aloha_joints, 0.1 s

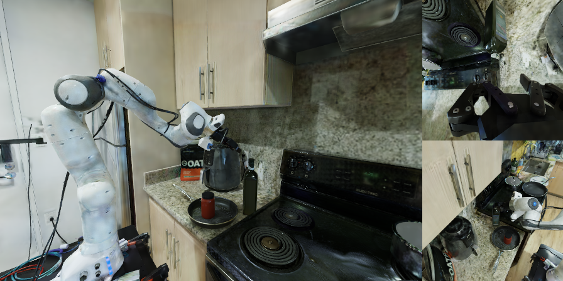R joints -1 -16 -13 -137 -38 170 37, 606 -128 359, 72 -25 -65, 32 95 0, 66. Camera -36 -738 541, 61 78 -15, 79 -62 -1
[-0.017, -0.284, -0.233, -2.391, -0.668, 2.963, 0.638, 0.75]

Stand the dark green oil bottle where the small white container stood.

[-0.023, -0.267, -0.246, -2.397, -0.661, 2.975, 0.634, 0.76]
